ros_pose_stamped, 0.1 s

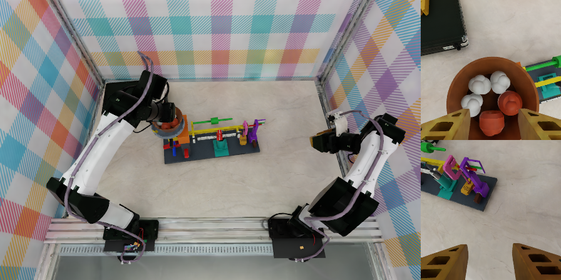R 256 -355 241, 54 54 -64, 51 -82 -25, 36. L 329 163 302, 57 -10 -81, -12 -99 3, 38. Camera -163 1 960, 50 1 -87, -1 -100 -1
right_pose: {position: {x: 0.2563, y: -0.3550, z: 0.2408}, orientation: {x: -0.885, y: -0.199, z: -0.358, w: 0.224}}
right_gripper: {position: 0.0357}
left_pose: {position: {x: 0.3285, y: 0.1635, z: 0.3025}, orientation: {x: 0.951, y: -0.053, z: 0.304, w: 0.034}}
left_gripper: {position: 0.0381}

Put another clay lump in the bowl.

right_pose: {position: {x: 0.2562, y: -0.3548, z: 0.2409}, orientation: {x: -0.884, y: -0.199, z: -0.358, w: 0.225}}
left_pose: {position: {x: 0.3232, y: 0.1669, z: 0.3196}, orientation: {x: 0.962, y: -0.058, z: 0.265, w: 0.016}}
left_gripper: {position: 0.0376}
